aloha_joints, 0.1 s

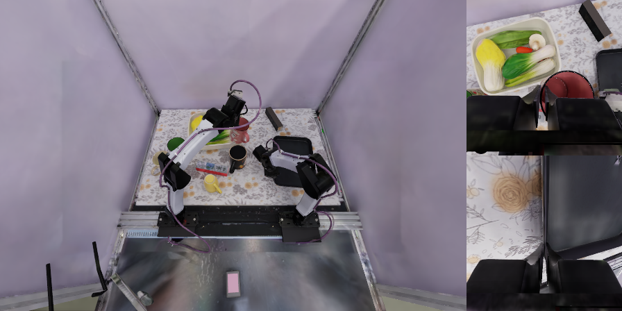R joints 34 99 54 -45 24 36, 239 -203 27, 25 -33 -91, -8 -94 32, 4. L joints -42 112 122 -55 -25 -20, 410 25 295, 78 -11 -62, -17 -98 -4, 8. Camera -181 11 972, 51 1 -86, 1 -100 -1
[-0.730, 1.955, 2.138, -0.955, -0.445, -0.348, 0.09, 0.598, 1.723, 0.950, -0.787, 0.423, 0.637, 0.05]

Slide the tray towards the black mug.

[-0.730, 1.955, 2.138, -0.955, -0.445, -0.348, 0.01, 0.754, 1.715, 0.967, -0.866, 0.359, 0.821, 0.00]
